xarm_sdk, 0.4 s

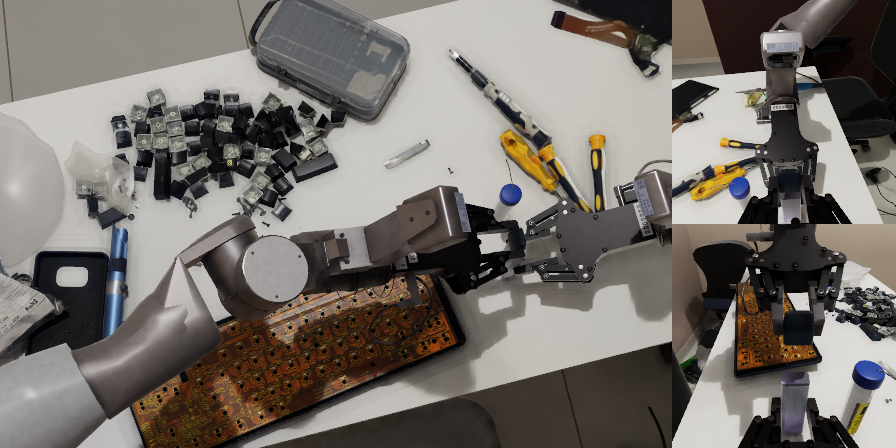R 309 -224 47, 4 96 -28, 100 -4 0, 23. L 311 -195 128, -4 -93 -36, -100 6 -3, 22. Camera 113 31 1076, 26 -7 -96, -25 -97 0
right.set_servo_cartesian([309.4, -223.9, 46.9, -179.5, -73.7, 87.3])
right.set_gripper_position(281)
left.set_servo_cartesian([310.8, -194.9, 127.7, -175.0, -69.0, -98.1])
left.set_gripper_position(262)

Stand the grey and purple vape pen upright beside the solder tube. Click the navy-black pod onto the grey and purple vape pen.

right.set_servo_cartesian([309.5, -223.6, 47.0, -179.5, -73.7, 87.3])
right.set_gripper_position(0)
left.set_servo_cartesian([310.3, -204.1, 120.7, -179.1, -70.2, -93.0])
left.set_gripper_position(0)
